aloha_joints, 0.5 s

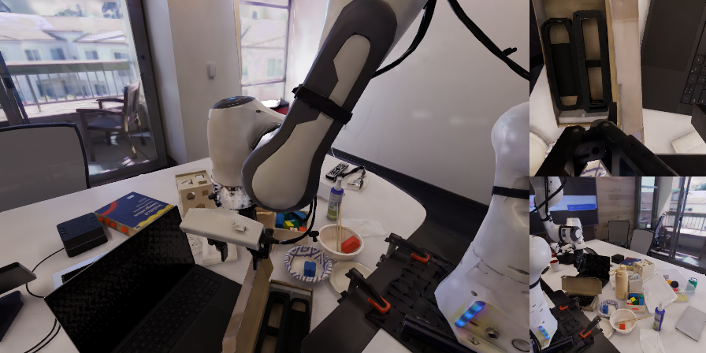R joints 40 15 -2 -141 -1 156 97, 376 293 231, 0 -1 -100, 86 51 -1, 69. Camera 45 526 662, 65 -59 -48, -66 -75 2
[0.696, 0.266, -0.031, -2.466, -0.010, 2.714, 1.694, 0.79]

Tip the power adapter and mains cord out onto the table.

[0.693, 0.400, -0.013, -2.459, -0.032, 2.843, 1.668, 0.79]
